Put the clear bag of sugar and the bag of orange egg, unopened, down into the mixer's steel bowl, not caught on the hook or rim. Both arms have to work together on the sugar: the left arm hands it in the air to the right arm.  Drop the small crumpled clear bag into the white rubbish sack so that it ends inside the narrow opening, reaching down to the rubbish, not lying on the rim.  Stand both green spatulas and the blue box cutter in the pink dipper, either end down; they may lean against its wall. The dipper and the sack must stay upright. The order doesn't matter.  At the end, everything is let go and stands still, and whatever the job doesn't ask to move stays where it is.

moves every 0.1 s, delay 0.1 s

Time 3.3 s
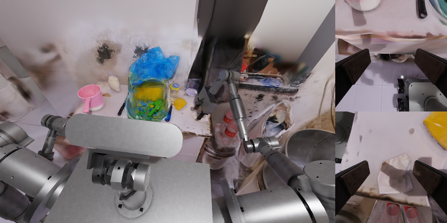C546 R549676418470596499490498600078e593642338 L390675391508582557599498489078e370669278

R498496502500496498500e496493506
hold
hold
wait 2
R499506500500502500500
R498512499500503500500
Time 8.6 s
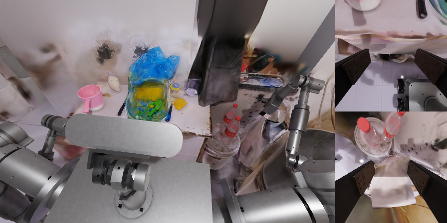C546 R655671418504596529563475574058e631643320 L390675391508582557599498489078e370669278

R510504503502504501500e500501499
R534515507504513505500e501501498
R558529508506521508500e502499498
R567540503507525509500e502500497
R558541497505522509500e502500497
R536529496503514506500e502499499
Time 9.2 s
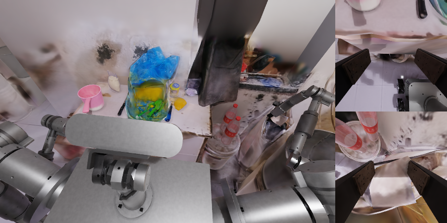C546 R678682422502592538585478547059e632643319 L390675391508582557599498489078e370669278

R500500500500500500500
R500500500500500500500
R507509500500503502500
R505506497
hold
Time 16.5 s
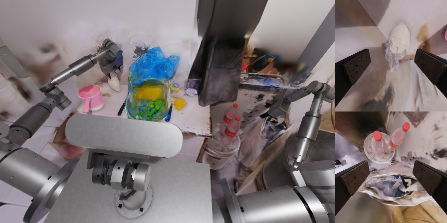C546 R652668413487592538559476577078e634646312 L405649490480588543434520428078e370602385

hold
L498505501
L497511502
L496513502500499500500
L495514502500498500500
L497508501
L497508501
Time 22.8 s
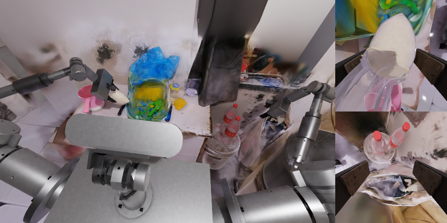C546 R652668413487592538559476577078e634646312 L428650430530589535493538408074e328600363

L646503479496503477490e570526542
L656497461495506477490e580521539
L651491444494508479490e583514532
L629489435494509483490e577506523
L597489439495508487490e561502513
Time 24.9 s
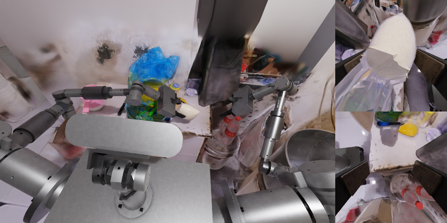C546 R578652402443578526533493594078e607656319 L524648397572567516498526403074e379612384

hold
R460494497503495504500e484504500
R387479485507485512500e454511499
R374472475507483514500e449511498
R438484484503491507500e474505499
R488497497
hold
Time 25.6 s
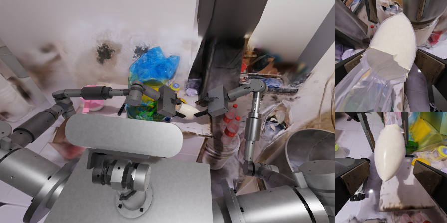C546 R540643395429567520517490598078e592659319 L524648397572567516498526403074e379612384

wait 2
R496504500
R492508500501501500500
R491510500
R492509499501500500500
R494506499
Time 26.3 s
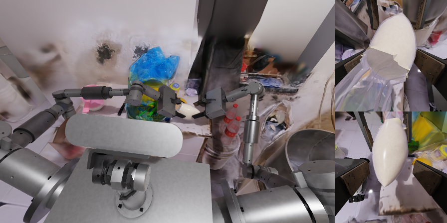C546 R537647395429567521518489598078e591660316 L524648397572567516498526403074e379612384

R494506500
R494506502
R494506502
R495505501
R495505501
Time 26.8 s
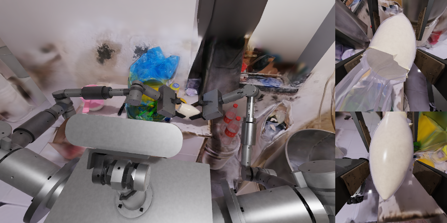C546 R534650396429567521518488598078e590661314 L524648397572567516498526403074e379612384

R496505501
R496504501
R497502501
R497502501
R497503501
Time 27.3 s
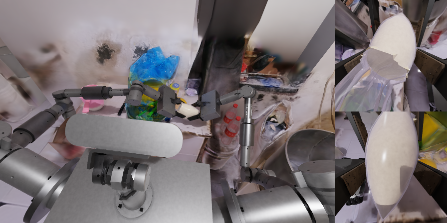C546 R532652396429567521518488598078e589662314 L524648397572567516498526403074e379612384

R497503500
R498502501
R498502501
R497502501
R497502500
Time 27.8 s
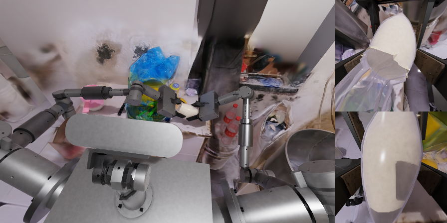C546 R531653397429567521518488598078e588662313 L524648397572567516498526403074e379612384

R498502500
R498502501
R497503501
R497503501
R498502501
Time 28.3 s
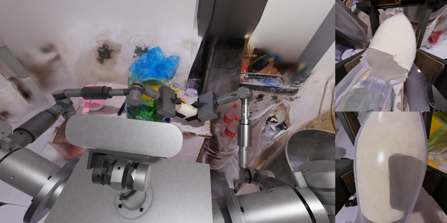C546 R529654397429567521518488598078e588663313 L524648397572567516498525403074e379612384

R498502500
R499501500501500500478
R500500500501500500478
R500500500500500500481
R500500500500500500481
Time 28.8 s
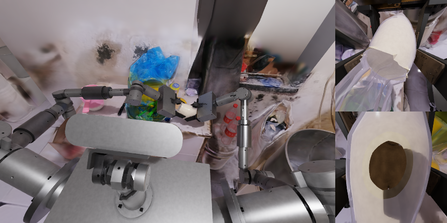C546 R529655397429567522519488597076e587663312 L524648397572567516497526403074e379612384

R500500500500500500481
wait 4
L500500500500500500514
hold
hold
L499502500
hold
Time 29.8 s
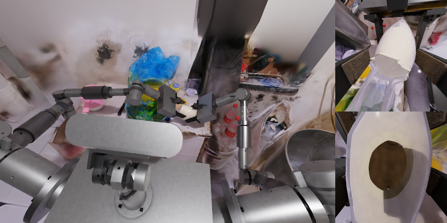C546 R529657397430568521519489598076e587663311 L525647397573566516498526403078e379612384

hold
L495496499
L491492498
L490491499
L493494499
L495493499
L495490499
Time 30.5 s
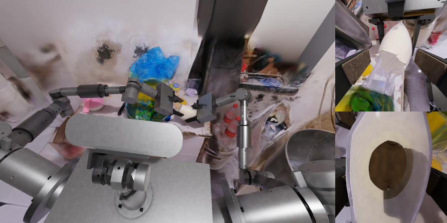C546 R529657397430568521518489598076e587663311 L521643396573566516498526404078e376610384

L494488499
L494487499
L496492500
L498492500
L498489500
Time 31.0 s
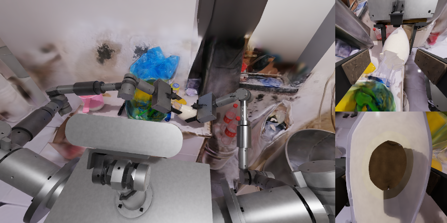C546 R529657397430568521518489598076e587663311 L518638396573566516498526403078e374608385

L499491500
L499497500
hold
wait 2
R511501502500503498490e502501498
R541502507499512495490e508503494
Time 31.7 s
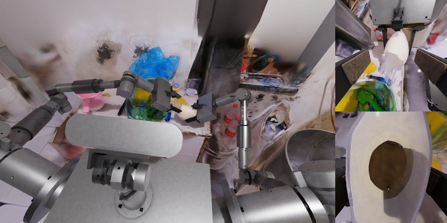C546 R530657397431569522519488597076e588663311 L518635396573566516498526404078e374606385

R582504509498524491490e516505487
R620505504498535487490e524506481
R648502489497544485490e529507475
R665496466496551484490e533505472
R666488441496555484490e534503470
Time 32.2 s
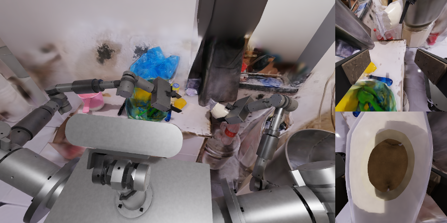C546 R589657395470581550570483570076e598666302 L518635396573566516498526404078e374606385

R654479419497556484490e533501470
R628472407499553486490e530499471
R598470408501546489490e526498474
R565475424502535491490e519498479
R535484454501521494490e511498487
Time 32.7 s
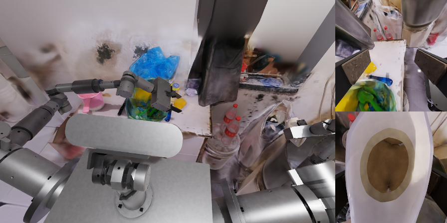C546 R657644351540581543592463486076e613666288 L518635396573566516498526404078e374606385

R512494483500507498490e505499496
R502499497
hold
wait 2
R506509499499500501490e496502497
R518533495495500505490e486506488
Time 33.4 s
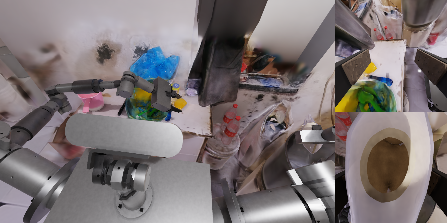C546 R663642343547579538588459476076e614666284 L518635396573566516498526404078e374606385

R531565487490500510490e474510480
R536597473486500513490e464512472
R530620455485500515490e457510466
R517630437486500517490e455507465
R501624428487501516490e458503469
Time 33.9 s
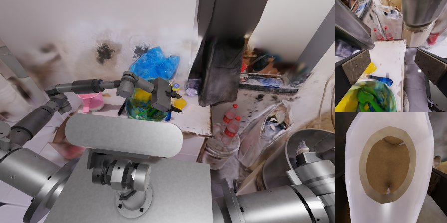C546 R678688329528594521596475485076e599671272 L518635396573566516498526404078e374606385

R490600433490502512490e466500475
R489561455494501507490e478499485
R494522483498500503490e492500495
R498504496
hold
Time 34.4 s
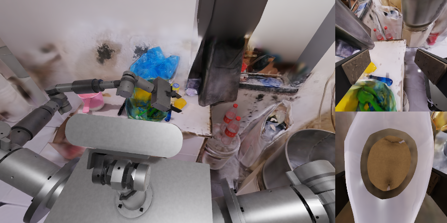C546 R676724305513599508598488486076e586671262 L518635396573566516498526404078e374606385

hold
hold
R500500500500500500514
hold
hold
hold
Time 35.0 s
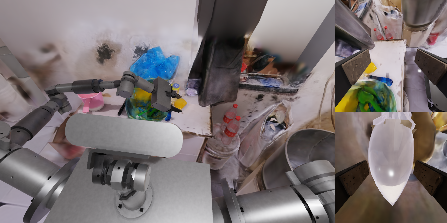C546 R676724305513599508598488486080e586671262 L518635396573566516498526404078e374606385

hold
hold
R500494500
R500488500
R500491500
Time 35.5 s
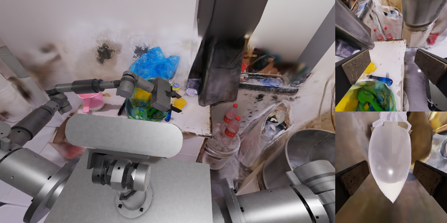C546 R676722305514599508598487486080e586671262 L518635396573566516498526404078e374606385

R500493500
R500491500
R500494501
hold
hold
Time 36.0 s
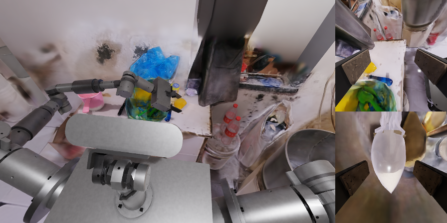C546 R676718305514599508598487486080e588671263 L518635396573566516498526404078e374606385

hold
R502492508501500499500e505500502
R507470531503500497500e518500508
R509442557506499494500e535499515
R506420572508498491500e547496521
R499409574508498489500e555491525
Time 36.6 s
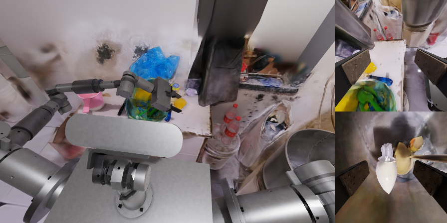C546 R679701322520597514597482484080e598670267 L518635396573566516498526404078e374606385

R490406565507499488500e558486527
R482414550506499488500e555482526
R480429535505500489500e547480522
R483448520503501491500e537482517
R491469510502500494500e522488510
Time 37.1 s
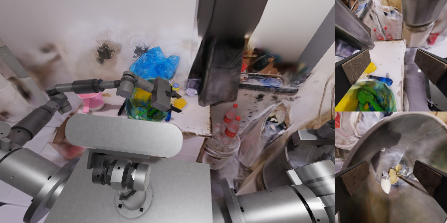C546 R671658350539589525592466481080e624663279 L518635396573566516498526404078e374606385

R497489504e508495504
hold
hold
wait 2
L499502502500499500500e499503499
L494510507499495500500e497509497
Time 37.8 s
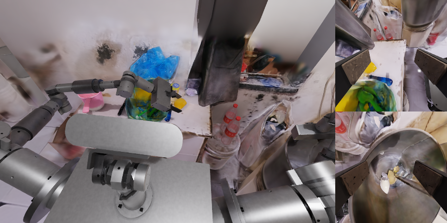C546 R669652352542587526591463480080e629660281 L518635396573566516498526404078e374607385

L488520512497490501500e493516494
L481528517496486501500e491523491
L476533521496482500500e488529487
L471538523496479500500e486533483
L466538522495477499500e485535479
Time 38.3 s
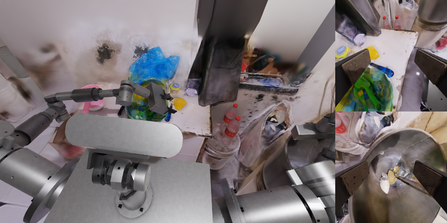C546 R669652352542587526591463480080e629660281 L508648405566568531523520405078e369617380

L462537521496475497500e483536476
L460535520497473496500e483536473
L458531517497473495500e484534471
L458526514498475493500e483531470
L459521511499477493500e484527470
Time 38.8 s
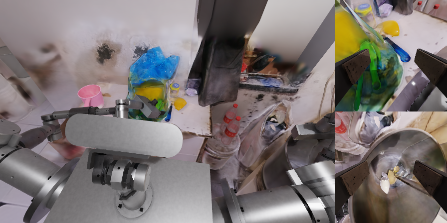C546 R669652352542587526591463480080e629660281 L488665417551566556567510427078e361635367

L463517507499480494500e487522473
L469512505500483494500e490517477
L477508503500487495500e492513482
L486505501500493498500e496507489
L495502500e498503496
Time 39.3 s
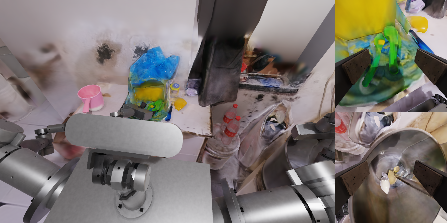C546 R669652352542587526591463480080e629660281 L472671420538562569588501452078e355645355

hold
hold
hold
hold
L502505502500499500465
L504510505500499500465
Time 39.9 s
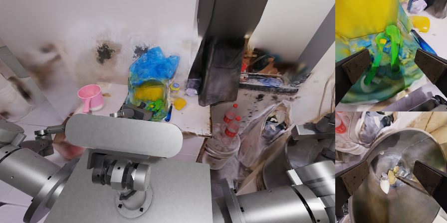C546 R669652352542587526591463480080e629660281 L471671420537561570588501453068e355646354

L505512506500499500485
L505512505500498500500
L504507503
L503508503500500500495
L503511504500500500495
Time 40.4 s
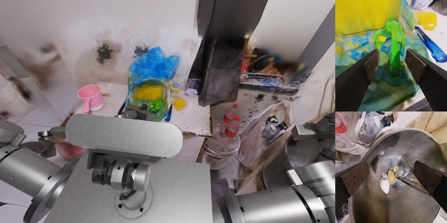C546 R669652352542587526591463480080e629660281 L473677423535562571590501456043e358647354

L503513504
L502508502
L501505500
L500505500
L500503500500499500475
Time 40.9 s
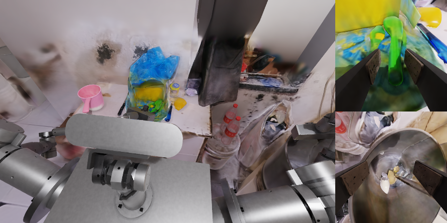C546 R669652352542587526591463480080e629660281 L474681424535561571590501455040e359648353

L500501500500499500475
L500500500500500500488
L500500500500500500488
L500500500500500500488
L499495497
L497490494
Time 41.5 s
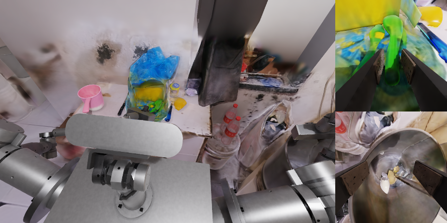C546 R669652352542587526591463480080e629660281 L474681424534561571590500456028e359648353

L497488493499500500490
L497489493
L497490495
L496490494497501502490
L496490492495501503490
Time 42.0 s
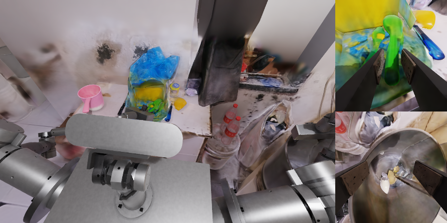C546 R669652352542587526591463480080e629660281 L473677420534563569590500456028e359648353

L497489492496500502490
L496489492496500502490
L496489492495500502490
L497490492496500502490
L498489494495500502490
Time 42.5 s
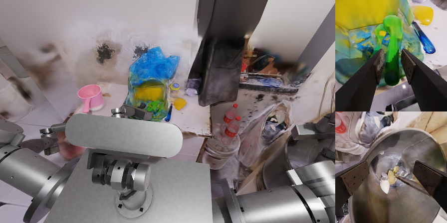C546 R669652352542587526591463480080e629660281 L470671416531571564590500456028e360645357

L498487495494500503490
L499488497496500502490
L501494499
hold
hold
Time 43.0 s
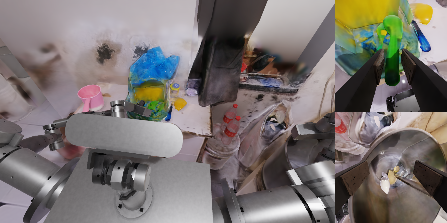C546 R669652352542587526591463480080e629660281 L469667414528576559590500456028e363642362

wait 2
L497498499501502503490e499495504
L489493496505507512490e497481516
L477486494509513524490e495463529
L461479495512517534490e493445536
L442471500513517542490e490431537
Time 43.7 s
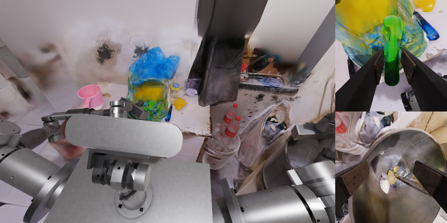C546 R669652352542587526591463480080e629660281 L461663411517576562579527445028e362631369

L423461506514514548490e489421532
L411449509513510551490e487417523
L405440510511505550490e485418513
L409436506508500546490e484426503
L420438500506497539490e485439496
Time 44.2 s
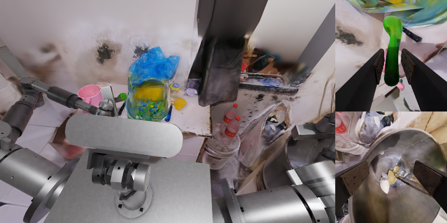C546 R669652352542587526591463480080e629660281 L416639414467554577510583446028e355592382

L439449497504496528490e487454493
L464468497502496516490e492474494
L487487499501498506490e498491498
L498498500
hold
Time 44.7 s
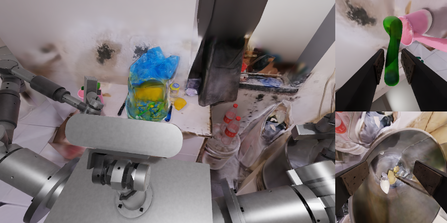C546 R669652352542587526591463480080e629660281 L394621413447534577481584450028e350574380

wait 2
L500500502e500500500
L498501506498497500490e500501500
L494503511496494500490e499503500
L491505517495491500490e498505499
L487507521492489500490e498506499
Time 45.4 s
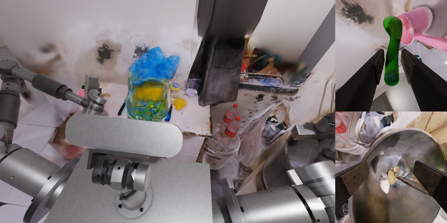C546 R669652352542587526591463480080e629660281 L392622417442537573484582445028e350575380

L484508522490487498490e496506499
L481509524488485496490e496507499
L480510524486485495490e496508499
L478512522485485492490e495509498
L477515520484485489490e494510498
